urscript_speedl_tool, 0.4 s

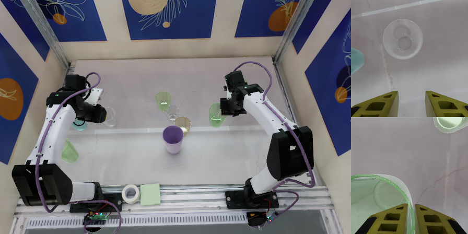R 211 829 523, -4 94 33, 100 4 1, 6. L -318 770 467, 8 93 36, 99 -2 -17, 24. Camera 948, -1 86 51, 100 2 0

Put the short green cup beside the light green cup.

speedl(in_tool([0.057, -0.092, 0.024, 0.05, 0.00, -0.12]), a=5) # right
rq_move(255) # right
speedl(in_tool([-0.003, -0.109, -0.003, 0.06, 0.02, -0.14]), a=5) # left
rq_move(186) # left
